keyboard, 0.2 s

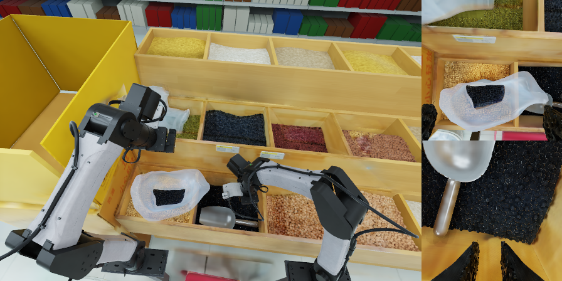R 160 793 342, 2 100 6, -10 -6 99, 22. L -154 487 384, 7 86 50, 100 -3 -9, 94. Camera 997, 2 78 63, 100 -2 0

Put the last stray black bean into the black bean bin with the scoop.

esc
